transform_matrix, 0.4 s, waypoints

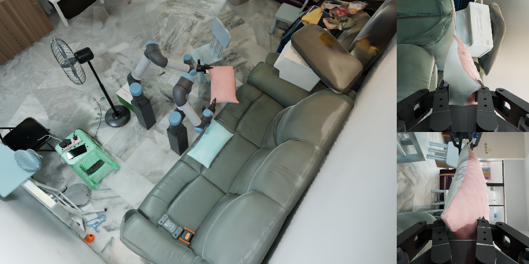R 419 -388 619, 94 33 0, 0 0 100, 30. L 676 -139 629, 52 -85 1, -1 1 100, 30. Camera -780 -1187 2771, 34 29 -89, 64 -77 0
right matrix: -0.330 0.001 0.944 0.419 0.944 0.001 0.330 -0.388 0.000 1.000 -0.001 0.619; gripper: 0.030
left matrix: 0.854 -0.009 0.520 0.676 0.520 0.009 -0.854 -0.139 0.003 1.000 0.012 0.629; gripper: 0.030

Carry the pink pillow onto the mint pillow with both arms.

right matrix: -0.289 0.001 0.957 0.396 0.957 -0.001 0.289 -0.411 0.001 1.000 -0.001 0.624; gripper: 0.000
left matrix: 0.877 -0.003 0.481 0.664 0.481 0.007 -0.877 -0.176 0.000 1.000 0.008 0.630; gripper: 0.000
